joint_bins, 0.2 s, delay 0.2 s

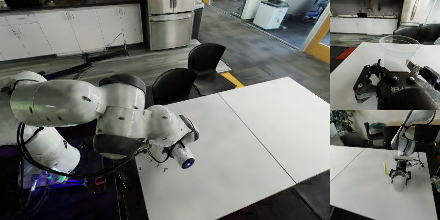R joints -33 74 24 -98 51 126 21, 515 142 38, -1 94 -35, 100 1 0, 88. Camera 295 -441 849, 25 64 -72, 94 -35 1

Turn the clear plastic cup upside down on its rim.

128 128 128 128 128 128 128 129
